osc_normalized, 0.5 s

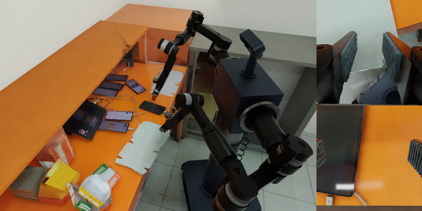R 452 -289 67, 29 -15 -94, -41 -91 1, 84. L 430 -3 72, 35 -40 -85, -68 -73 6, 30. Base. Camera 534 811 945, -7 -75 -66, -100 9 0

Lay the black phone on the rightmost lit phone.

[0.134, 0.270, 0.005, -0.043, -0.133, -0.161, -1.00, -0.025, -0.787, -0.079, -0.133, -0.225, -0.327, 0.24, 0.002, 0.000, -0.001]
